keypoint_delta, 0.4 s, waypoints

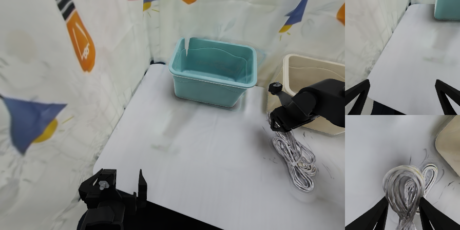R 350 448 222, 8 100 4, 93 -9 36, 44. L -139 437 71, -7 53 85, 99 12 1, 99. Base. Camera 557, 0 86 50, 100 0 0

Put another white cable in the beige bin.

R498499495540496516459504485 L500500500500500500500501500 B500500500
